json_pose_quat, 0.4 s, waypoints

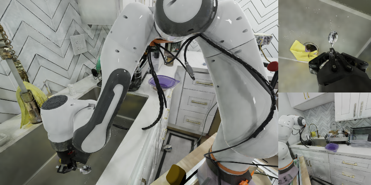R 354 462 -131, 7 8 -99, -76 65 0, 6. Camera -62 405 425, 72 -48 -51, -55 -83 0
{"arm": {"position": [0.354, 0.462, -0.131], "rotation": [0.046, -0.416, 0.908, 0.022], "gripper": 0.006}}

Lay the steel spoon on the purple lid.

{"arm": {"position": [0.365, 0.360, -0.040], "rotation": [0.045, -0.442, 0.896, 0.022], "gripper": 0.000}}
